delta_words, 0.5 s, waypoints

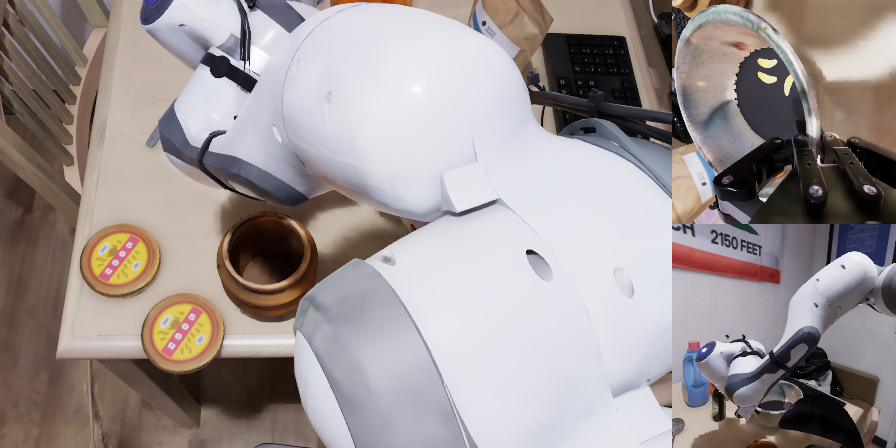R 57 744 477, 58 81 6, -81 58 -7, 14. Camera 853, 4 90 43, 100 -4 0

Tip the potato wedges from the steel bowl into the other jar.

R left 1 up 11 near 3 tipaway 0 close 14
